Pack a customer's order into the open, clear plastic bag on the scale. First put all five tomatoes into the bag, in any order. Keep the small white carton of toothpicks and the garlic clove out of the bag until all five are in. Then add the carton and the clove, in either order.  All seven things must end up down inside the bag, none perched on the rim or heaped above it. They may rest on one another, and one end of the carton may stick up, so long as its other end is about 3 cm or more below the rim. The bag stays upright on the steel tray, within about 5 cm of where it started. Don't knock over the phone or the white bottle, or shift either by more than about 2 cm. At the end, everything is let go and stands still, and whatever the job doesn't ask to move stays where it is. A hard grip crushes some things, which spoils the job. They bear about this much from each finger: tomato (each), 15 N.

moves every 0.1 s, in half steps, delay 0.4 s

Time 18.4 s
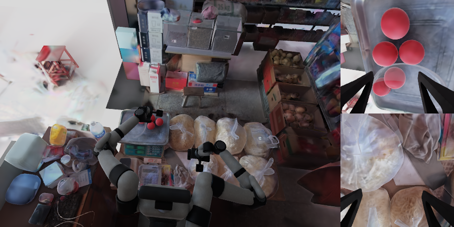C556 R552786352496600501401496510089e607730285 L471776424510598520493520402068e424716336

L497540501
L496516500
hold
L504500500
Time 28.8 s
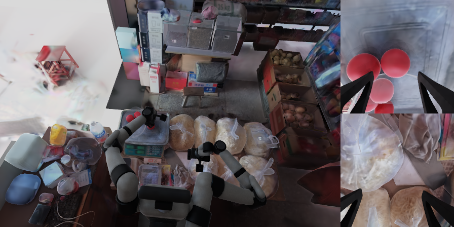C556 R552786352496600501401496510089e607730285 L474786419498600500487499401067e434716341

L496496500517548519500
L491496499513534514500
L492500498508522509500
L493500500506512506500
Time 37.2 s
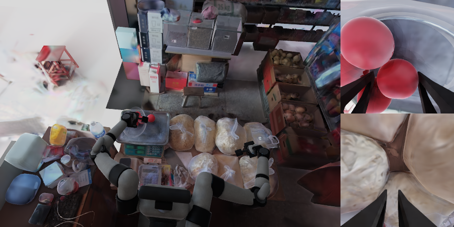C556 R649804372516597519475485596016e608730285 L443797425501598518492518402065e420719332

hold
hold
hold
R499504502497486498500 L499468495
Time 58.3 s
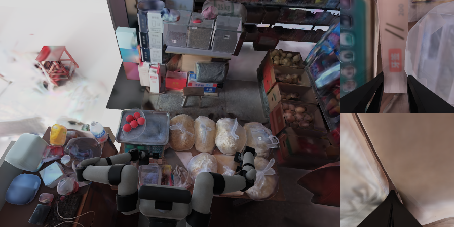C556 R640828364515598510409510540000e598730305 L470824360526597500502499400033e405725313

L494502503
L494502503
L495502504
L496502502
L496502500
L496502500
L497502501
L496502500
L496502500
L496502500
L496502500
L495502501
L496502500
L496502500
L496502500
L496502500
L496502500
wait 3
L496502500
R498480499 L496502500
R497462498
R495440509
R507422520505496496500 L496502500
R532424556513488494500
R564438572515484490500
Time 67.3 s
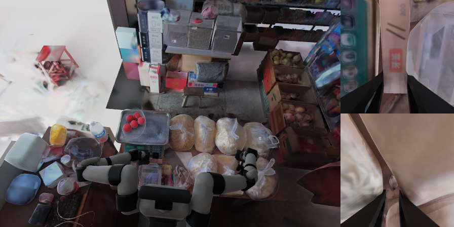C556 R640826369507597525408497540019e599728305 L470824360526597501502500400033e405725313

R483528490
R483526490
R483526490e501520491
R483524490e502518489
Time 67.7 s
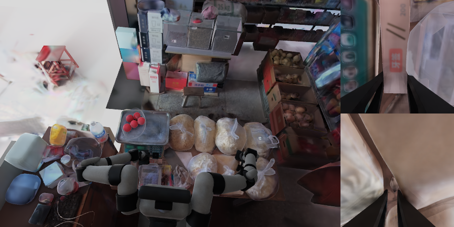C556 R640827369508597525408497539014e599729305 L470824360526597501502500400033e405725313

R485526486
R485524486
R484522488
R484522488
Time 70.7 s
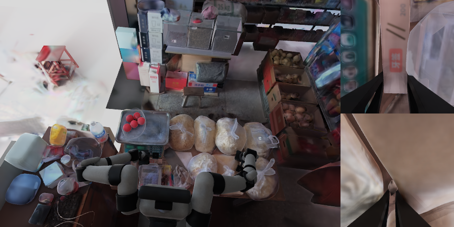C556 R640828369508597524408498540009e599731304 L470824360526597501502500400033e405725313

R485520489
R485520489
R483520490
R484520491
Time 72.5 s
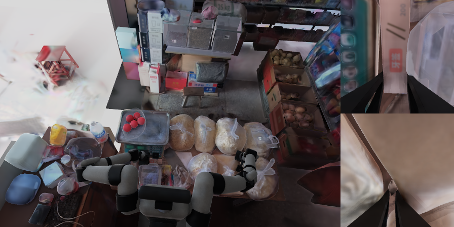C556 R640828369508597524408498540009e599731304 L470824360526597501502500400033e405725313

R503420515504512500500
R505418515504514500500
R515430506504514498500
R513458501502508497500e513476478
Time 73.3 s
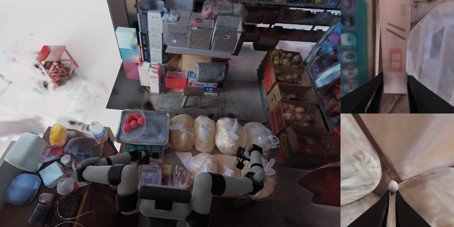C556 R638814368506598521412495548009e603719299 L470824360526597501502500400033e405725313

R507492504
R507494504
R507494504
R503496502
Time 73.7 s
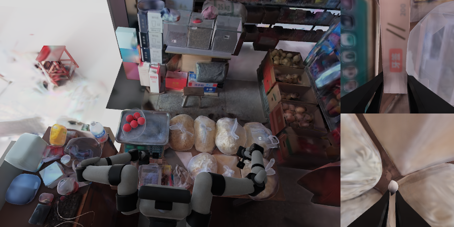C556 R638812369507597522413496549009e604719298 L470824360526597501502500400033e405725313

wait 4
R490470497500512500500
R480438495501524503500
R467398497503530502500
R460378497504534500500
R438382499503528502500
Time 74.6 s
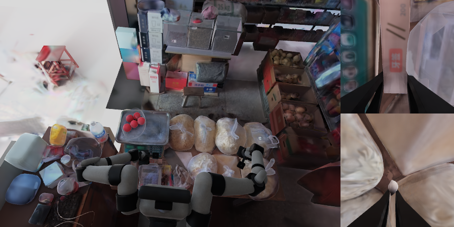C556 R639812368508597521413496549009e604719298 L470824360526597501502500400033e405725313

R426392503504520500500
R405412507504508500500
R394426510
R386442512503494502500
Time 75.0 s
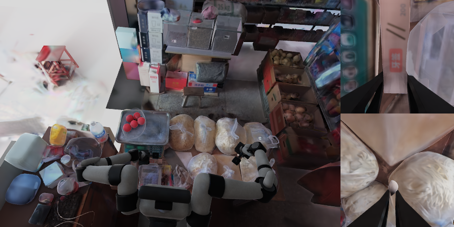C556 R629793367510598520427494568009e606701288 L470824360526597501502500400033e405725313

R380450516503488502500
R377458516503488502500
R375462520505490503500
R369470523504490505500
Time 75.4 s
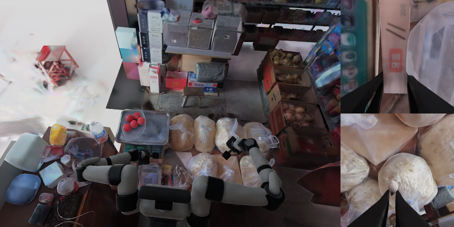C556 R609777369511597521431492571009e605689280 L470824360526597501502500400033e405725313

R363476524501488505500
R362484526500490507500e505538547
R361488528501490510500e503548558
R361498528500492512500
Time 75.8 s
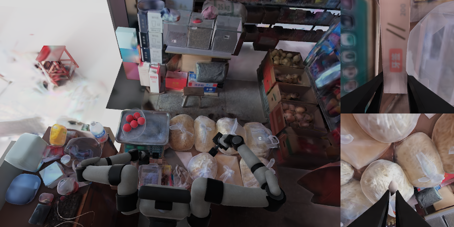C556 R586768372509597524426490567009e604687280 L470824360526597501502500400033e405725313

R361508523498492511500
R355504527498492511500
R358504526498492511500
R358504526500492512500
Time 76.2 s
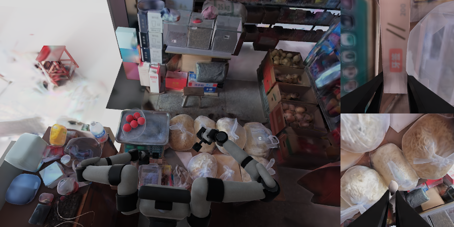C556 R560764378504596527423486563009e604694290 L470824360526597501502500400033e405725313

R363506529498494511500
R361506528498492511500
R359504527499492509500
R360504525499494509500
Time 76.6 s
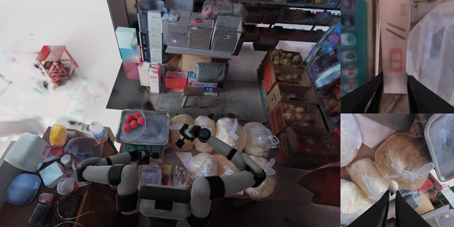C556 R533764384496597526422481560009e598705306 L470824360526597501502500400033e405725313

R359502527500494512500
R361502528500494512500
R361506528499494509500
R361514528499494506500
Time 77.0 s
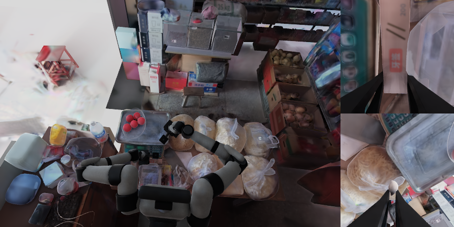C556 R507765391490596525422477558009e585714322 L470824360526597501502500400033e405725313

R362518531499494506500
R365522533500494504500
R367526534501496505500
R395518525501496505500
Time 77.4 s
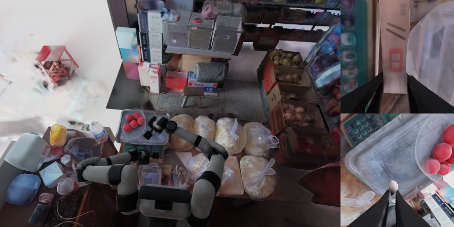C556 R481766398484595525422472556009e566720334 L470824360526597501502500400033e405725313

R420508514500496504500
R457498510
R483498502
R491496499
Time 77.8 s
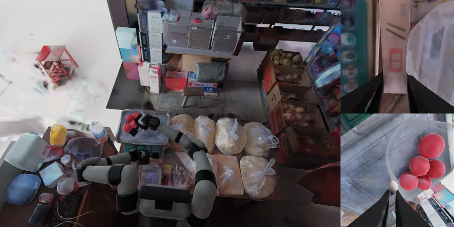C556 R459773406484596524421473555009e542722339 L470824360526597501502500400033e405725313

R493498500
R496498500
R496498500
R496498500
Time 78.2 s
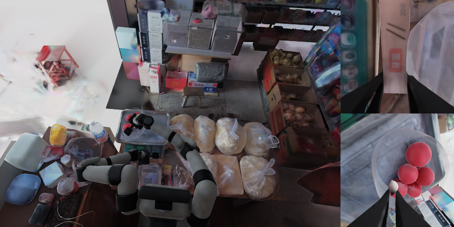C556 R452774408483596524421472555009e533721340 L470824360526597501502500400033e405725313

R496498500
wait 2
R493528505498500499500
R487556511497500498500
R480580511493500496500
R473582510492500498500
R471560502
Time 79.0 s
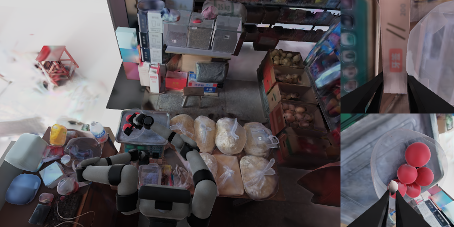C556 R451774408482595524421471554009e532722339 L470824360526597501502500400033e405725313

R471542495
R479518497499496502514
R485508489497498501513e490508497
R493502492498500499508
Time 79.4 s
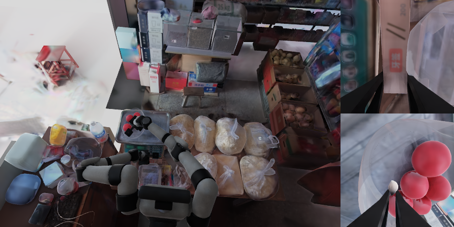C556 R450790412485597521421475556009e521721338 L470824360526597501502500400034e405725313

R501504494
R503504495
R502504497
R504502498
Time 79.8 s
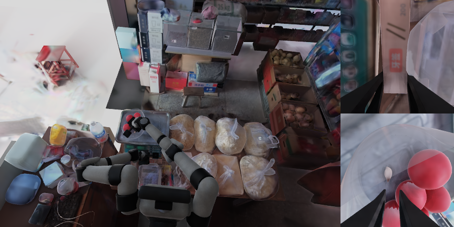C556 R446793412483596521421474555020e514721337 L470824360526597501502500400034e405725313

R504502498
hold
R505502503
R505502503
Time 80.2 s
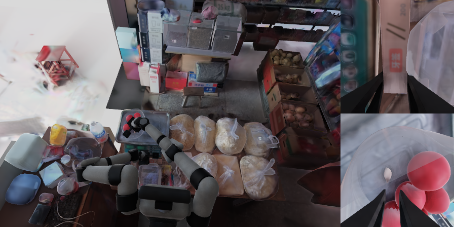C556 R446793412483596521421474555020e514721337 L470824360526597501502500400034e405725313

hold
hold
hold
R503472495
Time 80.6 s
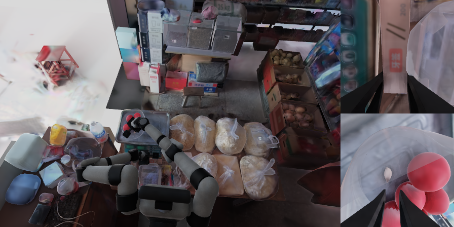C556 R446793412484596521420475555020e514721337 L470824360526597501502500400034e405725313

R507444488
R527406490
R541386489e597482520
R576414482504498493505e615490514
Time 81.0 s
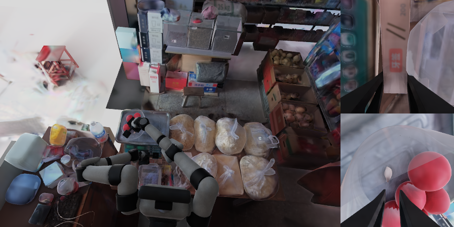C556 R446793411483597520421475556020e516720337 L470824360526597501502500400034e405725313

R598446474501496494505
R623476472501496491508
R628486471502496489506
R627486465502496492508
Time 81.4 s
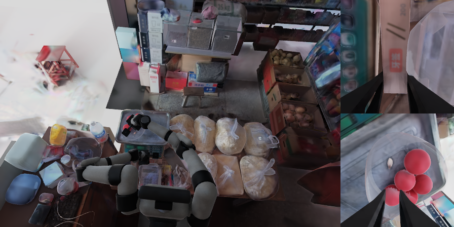C556 R448777406483597519420475554020e528717339 L470824360526597501502500400034e405725313

R625484464502496492506
R627486465502496492508
R623484463502494492506
R622484462502494492508
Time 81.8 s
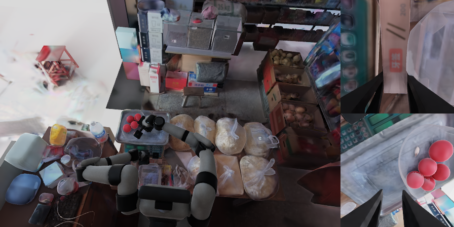C556 R468769399486597519417478551029e552715339 L470824360526597501502500400034e405725313

R619482463502494492506
R615484465502494492509
R611484465503494495507
R583486472
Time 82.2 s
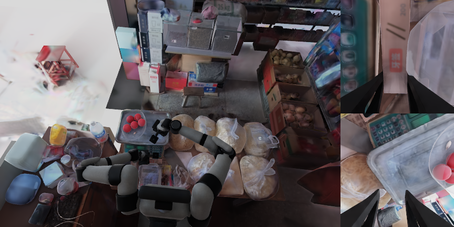C556 R496766390491598519413482547039e576708328 L470824360526597501502500400034e405725313

R558490480502498497500
R522494490
R500496496
R494496499
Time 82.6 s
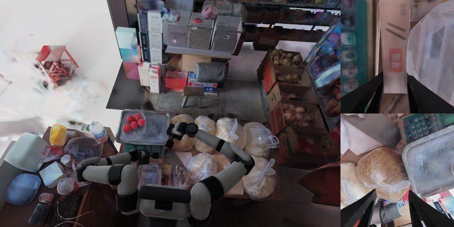C556 R518763382494598520411486543048e590700316 L470824360526597501502500400034e405725313

R492496498
R494496499
R492496498
R496498500
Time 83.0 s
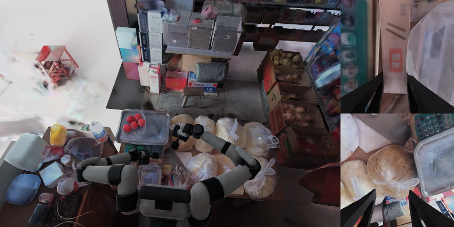C556 R524762381496598520410488543048e593697311 L470824360526597501502500400034e405725313

hold
hold
hold
L500480504500500500490
L498462508
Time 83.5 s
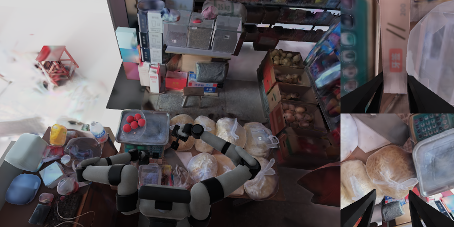C556 R523762380495598521410487542048e593697311 L470824360526597501502500400034e405724313

L501422510500506500490
L511386513504514498490
L511364518505522499490
L500362512503528502490
L499360518505532503490
L496360527507534504490
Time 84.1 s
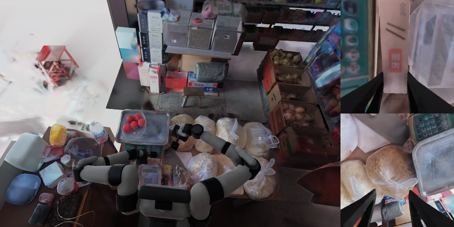C556 R523762380495598521410487542048e593697311 L466817360523597498502498400033e403718312

L487370550509540508490
L481380568513546510490
L475404587514550513490
L469424597514550515490
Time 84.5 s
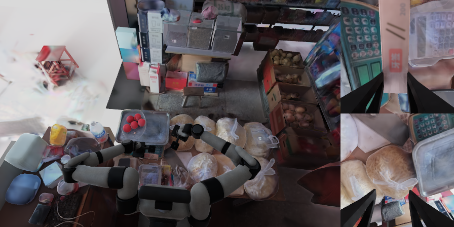C556 R523762380495598521410487542048e593697311 L464795361520598494488497401033e401703308

L475440606517554515490
L486446608517560515490
L486458608517562515490
L491470603517566515490
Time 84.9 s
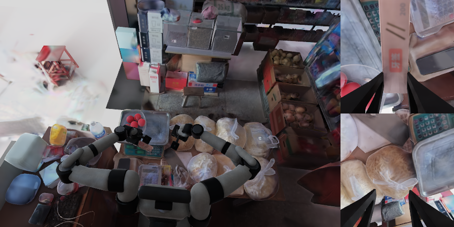C556 R523762380495598521410487542048e593697311 L455771377509599495458500409033e402694307

L497484596520568514490
L503494590519566511490
L508496586520566509490
L511494585521564508490e561536566
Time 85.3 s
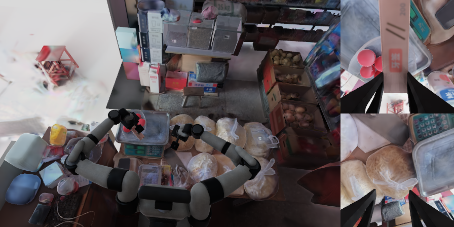C556 R523762380495598521410487542048e593697311 L445761400497600507426502433033e406698317

L521494563517550503490
L528494544512536500490
L534490522506524497490
L533494507502512497490
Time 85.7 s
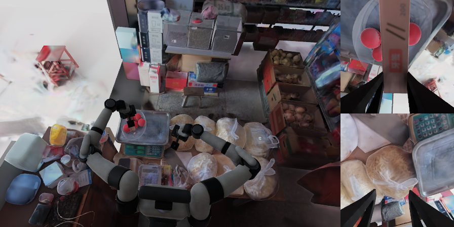C556 R523762380495598521410487542048e593697311 L438761419492597523405499470033e414707329

L525494501501508498490
L525492501501508498490
L524490502501508498490
L522490501501508498490
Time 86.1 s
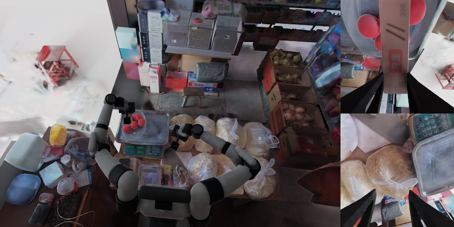C556 R523762380495598521410487542048e593697311 L437761427495595531401499488033e421711335

L517490503
L508492502
L503494502
L503494502
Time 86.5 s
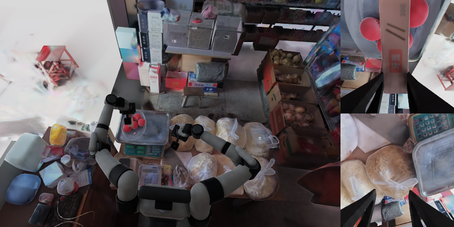C556 R523762380495598521410487542048e593697311 L439762426497595530401500490033e421712336

L502496501
hold
hold
hold
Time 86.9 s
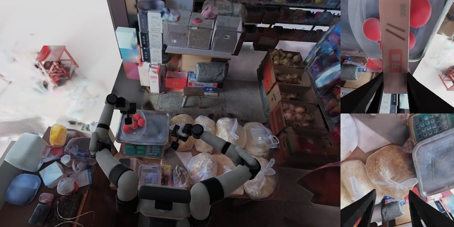C556 R523762380495598521410487542048e593697311 L440761426498595530400500491033e421712336

L504524489506500501490
L508548475511500502490
L496584459511498502490
L482610452510496503490
L482594464507496504490
L486564476505498503490
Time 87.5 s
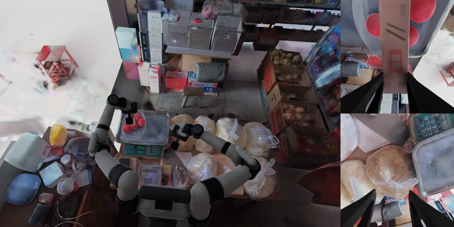C556 R523762380495598521410487542048e593697311 L443760427498593536400501493033e419714334

L487540490
L491534492
L493522496500496500515
L496514495498498499515
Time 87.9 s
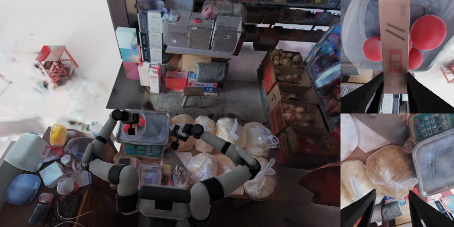C556 R523762380495598521410487542048e593697311 L443778419497591542400500492033e410724324

L495506497500498500511
L497504498
L494504499
L492506498
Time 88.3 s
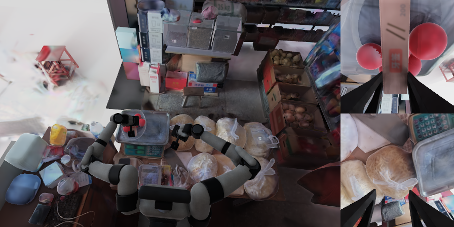C556 R523762380495598521410487542048e593697311 L442782419496590543400500492040e409727322

L494506499
L497504498
hold
hold
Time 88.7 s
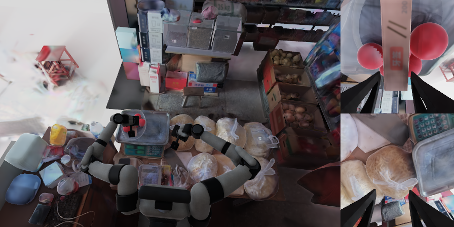C556 R523762380495598521410487542048e593697311 L443782419497590544400500492046e409727322

hold
hold
L501476491
L501452482
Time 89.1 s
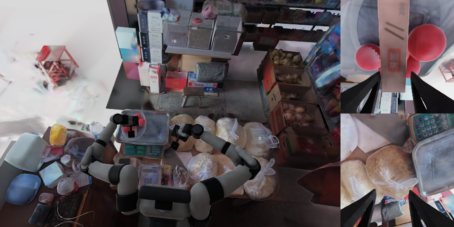C556 R523762380495598521410487542048e593697311 L442782418496590543400500491046e408727322

L494432462500500500507
L490420450502500501507
L479426430502500504521
L470440416501498505518
L473464427498498503510
